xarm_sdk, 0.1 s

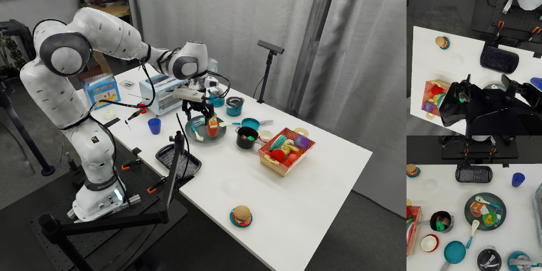R 420 -143 288, -14 -14 -98, -23 97 -11, 88. Camera -199 -748 977, 55 51 -66, 68 -73 0
arm.set_servo_cartesian([420.3, -143.3, 288.1, -173.8, -9.6, -168.0])
arm.set_gripper_position(850)

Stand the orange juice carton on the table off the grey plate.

arm.set_servo_cartesian([486.7, -104.8, 274.0, -174.2, -13.2, -157.0])
